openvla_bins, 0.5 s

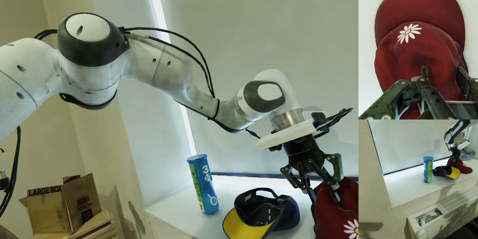R 345 187 481, 26 91 -31, -59 41 70, 42. Camera 354, -25 -97 2

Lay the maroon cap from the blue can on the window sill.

128 128 128 127 128 128 11
